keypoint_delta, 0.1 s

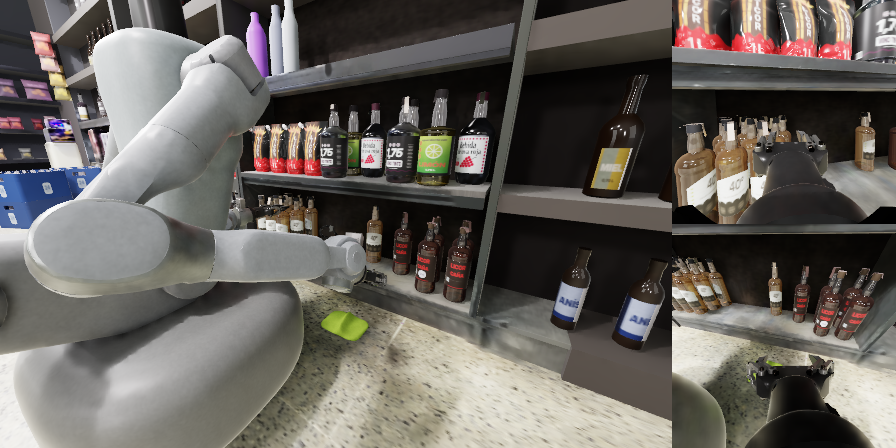R 89 390 688, 27 59 76, 95 -3 -32, 97. L -252 275 1206, 68 -3 73, 73 0 -68, 47. Camera 517, 0 29 96, 100 0 0

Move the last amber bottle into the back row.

L530505488508503489505503499
